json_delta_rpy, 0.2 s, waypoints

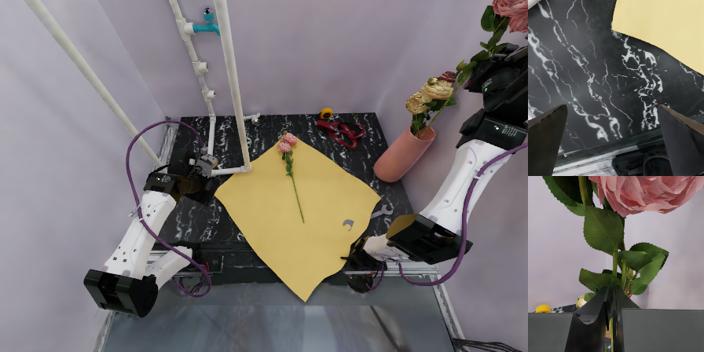R 379 -506 539, 95 -25 18, -26 -96 3, 2. L 218 278 160, 48 -7 -87, -43 -89 -16, 86. Camera -122 25 852, 51 2 -86, 0 -100 -2

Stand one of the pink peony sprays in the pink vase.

{"right": {"position": {"x": -3.0, "y": -4.4, "z": -21.5}, "rotation": {"roll": -2.5, "pitch": -4.1, "yaw": -1.4}, "grip": 0.00}, "left": {"position": {"x": 0.1, "y": -0.2, "z": 0.1}}}
